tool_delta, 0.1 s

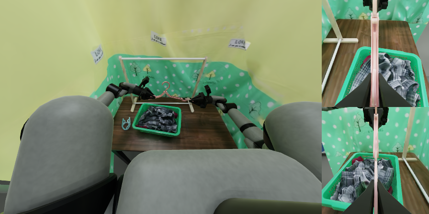R 205 420 464, -100 7 0, 0 1 100, 4. L -49 388 467, 89 45 -2, -2 -1 -100, 10. Base. Camera 677, 0 72 69, 100 0 0

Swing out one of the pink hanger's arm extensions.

R485498506499516501498 L500501501500500500490 B500500500
